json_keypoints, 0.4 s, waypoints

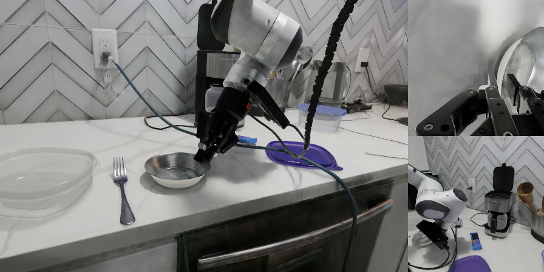R 485 24 29, -9 59 -80, -12 79 59, 18. Camera 44 316 254, 79 -52 -31, -54 -84 5
{"arm": {"points": [495.8, -46.5, 125.4, 487.0, 8.9, 17.7, 482.3, 39.1, 40.3]}}

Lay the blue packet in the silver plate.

{"arm": {"points": [503.5, -76.3, 167.2, 496.5, -25.4, 57.0, 490.2, 7.0, 79.6]}}
